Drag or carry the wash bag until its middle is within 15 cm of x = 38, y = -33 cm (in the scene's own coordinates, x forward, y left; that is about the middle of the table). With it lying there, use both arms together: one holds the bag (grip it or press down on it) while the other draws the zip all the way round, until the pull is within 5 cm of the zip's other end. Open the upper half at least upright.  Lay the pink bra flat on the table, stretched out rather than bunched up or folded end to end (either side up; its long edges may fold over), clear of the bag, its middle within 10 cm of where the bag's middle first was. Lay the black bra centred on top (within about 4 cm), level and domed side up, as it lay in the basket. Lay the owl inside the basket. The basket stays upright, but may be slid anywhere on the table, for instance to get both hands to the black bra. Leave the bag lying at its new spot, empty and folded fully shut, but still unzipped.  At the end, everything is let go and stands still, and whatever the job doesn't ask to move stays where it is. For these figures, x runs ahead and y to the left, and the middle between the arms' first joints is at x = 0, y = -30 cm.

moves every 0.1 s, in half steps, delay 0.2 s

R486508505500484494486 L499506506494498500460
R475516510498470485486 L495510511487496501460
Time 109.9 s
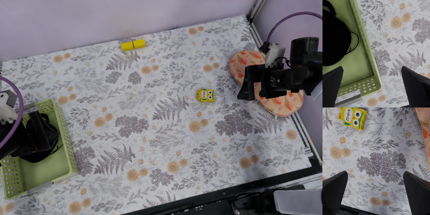C570 R571657322466586537593527524088 L413647284509579561598481510088

R456526518496446474490 L492518523479494501472
R441530528498428467500 L490514532475490502500
R438528534500416461500 L490510539473490501500
R441530530501410457500 L491510537470488503500
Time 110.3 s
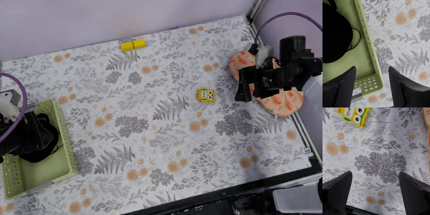C570 R566661322466590529590522537074 L411651285508584554597482514049

R443530529499408454500 L490514532468486502500
R446532525497406454500 L491518529467486502500
R450530525497410456500 L492518525465486501500
R455530522497412456500 L492518523463486501500
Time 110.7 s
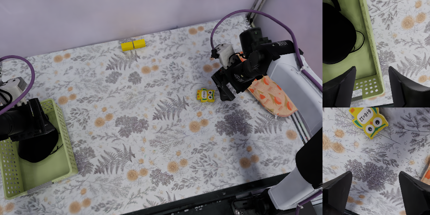C570 R555667327474595515569508572074 L409654292505591541597485521049

R465524518496422460500 L493518521463486501500
R469520517497428464500 L496520517461486500500
R478514513497442470500 L498518514461488500500
R485510511496450474500 L499516510463488501500
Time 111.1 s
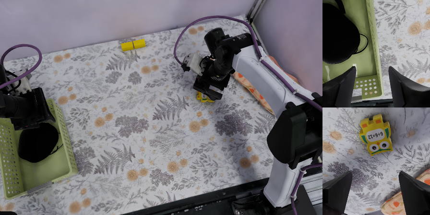C570 R545673331488599505534499594074 L406658298502597526595490529049

R496502507499468481500 L502514500468490502500
R501496504499480487500 L504510493475490502500
R504494499498490491500 L505504489481492503500
R504492501499494496500 L505500495489492503500
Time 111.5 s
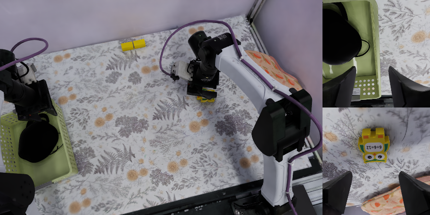C570 R542676333497600503512497599074 L405663303501599512594495534049

R502492500499494496500 L505496495493494502500
R500494502 L508496494495496503500
R500496500 L507494496
L507494498
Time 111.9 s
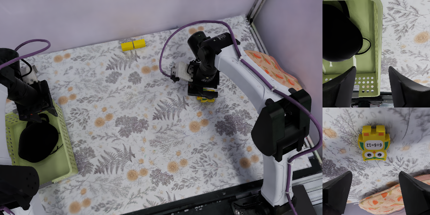C570 R543675333499600503509497600074 L405664303500600507593497538049

R499502496 L509494498
L509494498
L506494500
L504494499
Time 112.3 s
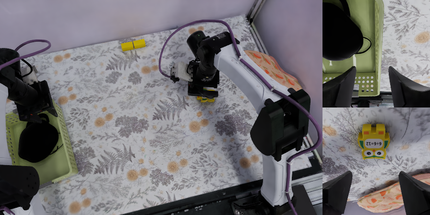C570 R543675333500600502508498600074 L405664302499600506592498538049

L500496500
hold
hold
hold
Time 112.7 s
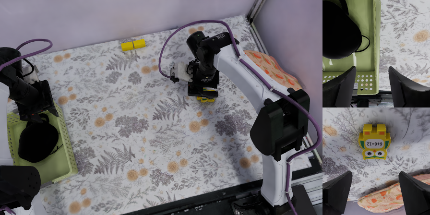C570 R543675333500600502508498600074 L406663302499600506592499538049

R502520500500502502500 L500514502499500498500
R506540500500504502500 L501528502497498497500
R509556498 L501542502495496497500
R511568497500506500500 L501556504493496496500
R506562501 L501566504488498497500
R502560507503504503500 L501568504488498497500
R502554509503504503500 L501566504490498498500
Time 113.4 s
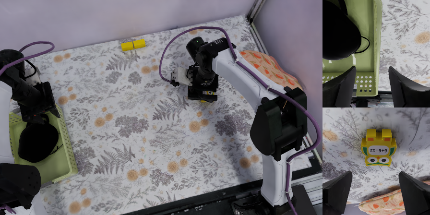C570 R544681332501600500508500600074 L406666302500600503592499540049

R502552507 L501556504
R503540503 L500538502
R504528501 L499526504
R504518501 L499512506
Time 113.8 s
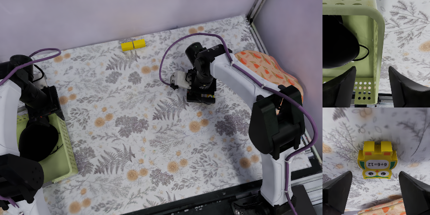C570 R543687332501600501508499600074 L406675302501600497591500540049

R504514499 L499506506
R505514497 L500506502
R507512498 L500506500
R504506499 L500506500
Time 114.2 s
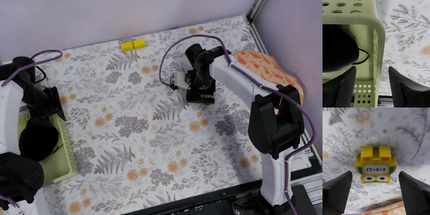C570 R543689333501600502508498600074 L406677302501600498591500541049

R504502501
R504502501 L500496502
R504500499 L500496500
L500494500
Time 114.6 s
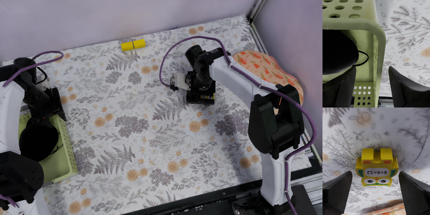C570 R543690332500600502508498600074 L406678302501600498591500541049

L500494498
L500492500
L500492500
R500498500500500500460 L500492500502500500460
R500498500500500500460 L500492500502500500460
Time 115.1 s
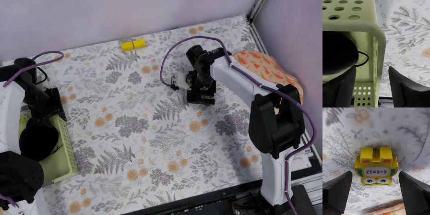C570 R544690332501600502509498600074 L406678302501600498591500541049

R500498500500500500460 L500494500502500500464
R500500500500500500460 L500492500502500500492
R500500500500500500460 L500494500502500499495
R500500500500500500460 L502494500502500499495
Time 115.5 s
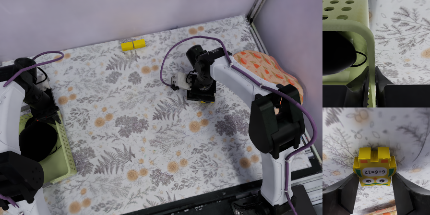C570 R544690332501600502509498600052 L406678302500600497591501541007

L504494501503502497495
L503496503
L503498503
L503500503
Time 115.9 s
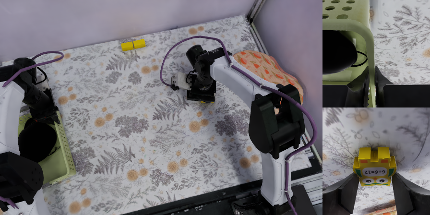C570 R544690332501600502509498600052 L405678302499600497591502540006

L503500505
L503500505
L503500505
R500476500 L523500506503498497495
R500454500 L543500509
R500420500 L576500511501496496495
R497390503 L605502517501494496495
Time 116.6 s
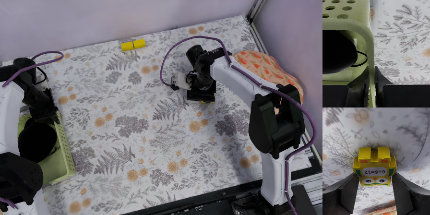C570 R544690332501600502509498600052 L406677302499600498592502540006

R489372493 L627504520501490496496
R485364478 L632504517500488498496
R470374449500512502490 L630504517501484496496
R455378433501524504490 L624504515500482498496
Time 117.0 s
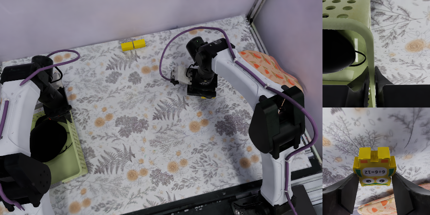C570 R543681334501600502510498599052 L419677303499600498592502539006

R435402413500534506490 L622504515500480498496
R426422403502538509490 L622504517500480498496
R424442400501542511490 L613504518500480498496
R427458399499544512490 L601510517498480500496
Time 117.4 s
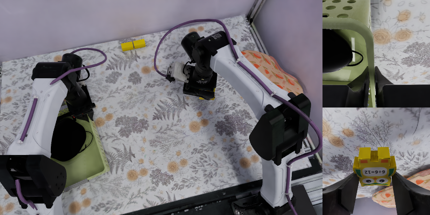C570 R538669326501600501520499598052 L437676305499600499591501541006

R424468400499546512490 L574524511495482503496
R421474404500546515490 L555534504490484506496
R419474405502546515490 L529534501490486508496
R416472410504546517490 L512532501492488508496
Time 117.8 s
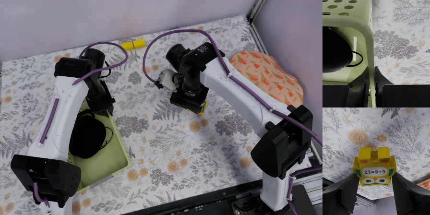C570 R528666311501600498538501592052 L454673308503600503590496544006

R413468414506548518490 L503532497492490508496
R413470414506548518490 L499532496492492508496
R413472412504548517490 L497532495492492508496
R413474412504546517490 L497532495492492508496
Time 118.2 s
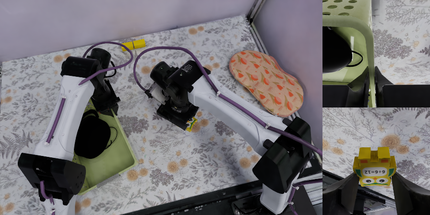C570 R518666298499600498556502583052 L457673308503600503588496547006

R413474412504546517490 L497532495492494508496
R415474412504546517490 L497528495492496506496
R418472415503546519490 L497520497493498504496
R423472421504544517490 L497510497
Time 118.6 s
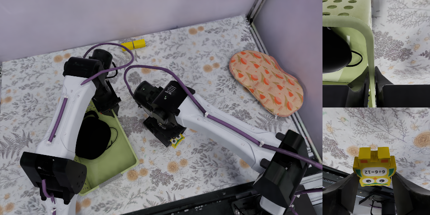C570 R506666284496600499571503570052 L457675308501600501587499549006

R434470436504538517490 L498504500
R443470448504532517490
R458470469504522516490
R473472485505514514490
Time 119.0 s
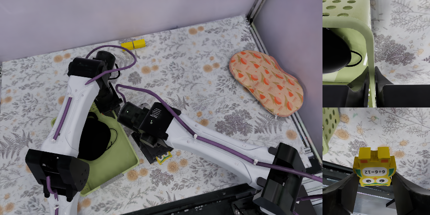C570 R497666272493600500583505556052 L456677308498600499587502550006

R481472493505508512490
R484472496505504512490
R486472497505500512490
R486472497505498512490
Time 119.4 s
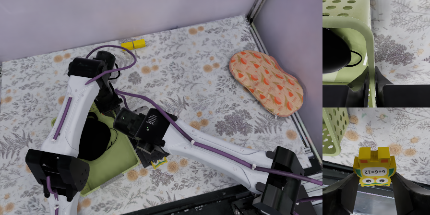C570 R494666270492600501587507549052 L456677308498600499587502550006

R489474495506498510490
R491480496504498507490
R495490497
hold
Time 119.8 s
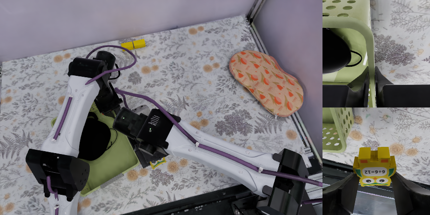C570 R493663270488599502587509549052 L456677308498600499587502550006

R499504504
R501504504
R500504502
R501504502
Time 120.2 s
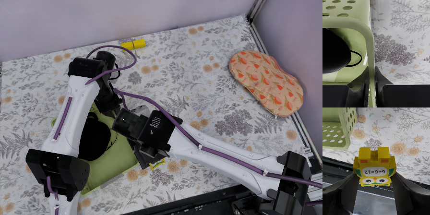C570 R492662269487599503586510549052 L457677308498600499587502550006

R501504502
R501504502
R501504502
R501504502
R501504502
L502500500500500498540
L502500500500500498540
L496500501501500504537
